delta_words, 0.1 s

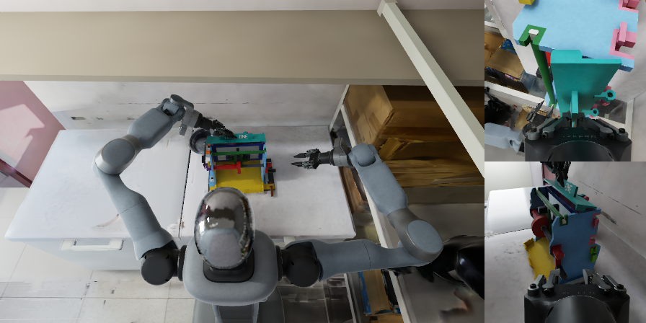R 230 952 650, -78 55 30, 36 0 93, 39. L -39 886 738, 87 48 -9, -5 28 96, 7. Camera 1177, -1 83 56, 100 1 0

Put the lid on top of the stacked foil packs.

R right 0 open 1 L right 5 away 1 tipaway 0 close 7
